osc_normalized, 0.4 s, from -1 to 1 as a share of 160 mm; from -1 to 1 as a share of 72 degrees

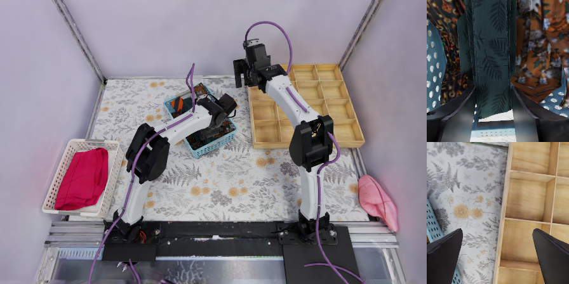R 550 -128 203, 77 6 -63, 14 -99 7, 83. L 373 43 82, 45 23 -86, 40 -91 -3, 40. Camera -171 -1 960, 50 2 -87, 1 -100 -2

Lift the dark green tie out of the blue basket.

[0.000, 0.000, 0.000, 0.000, 0.000, 0.000, -1.00, 0.002, -0.004, 0.008, -0.001, 0.000, 0.001, 0.42]
